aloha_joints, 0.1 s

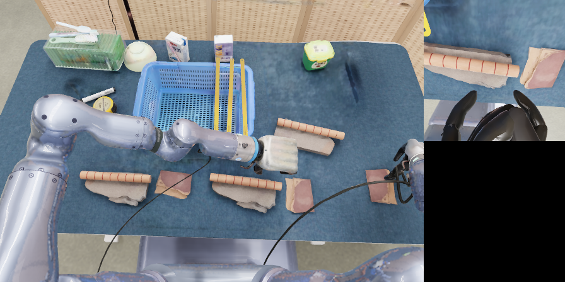R joints 32 -48 18 -119 14 61 -56, 313 -469 83, 13 45 -88, 78 -60 -19, 71, tips -35 85 125, -50 142 136, -46 76 90, -56 72 72, -63 75 50. L joints -84 -95 -31 -82 -3 -2 111, 300 -140 106, -29 6 -95, -1 -100 -6, 47, tips 25 91 118, 47 129 136, 39 78 83, 46 78 64, 56 80 46. Camera 18 2 826, 46 1 -89, 0 -100 -2
[-1.474, -1.650, -0.541, -1.430, -0.049, -0.028, 1.944, 0.49, 0.025, 0.091, 0.118, 0.047, 0.129, 0.136, 0.039, 0.078, 0.083, 0.046, 0.078, 0.064, 0.056, 0.080, 0.046, 0.559, -0.841, 0.310, -2.073, 0.237, 1.072, -0.976, 0.73, -0.035, 0.085, 0.125, -0.050, 0.142, 0.136, -0.046, 0.076, 0.090, -0.056, 0.072, 0.072, -0.063, 0.075, 0.050]

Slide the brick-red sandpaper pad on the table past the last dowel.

[-1.345, -1.528, -0.565, -1.417, 0.016, -0.196, 1.982, 0.26, 0.022, 0.095, 0.112, 0.046, 0.118, 0.134, 0.039, 0.078, 0.083, 0.046, 0.078, 0.064, 0.056, 0.080, 0.046, 0.398, -0.925, 0.267, -2.111, -0.058, 1.190, -0.879, 0.60, -0.034, 0.089, 0.122, -0.050, 0.137, 0.136, -0.046, 0.076, 0.090, -0.056, 0.072, 0.072, -0.063, 0.075, 0.050]
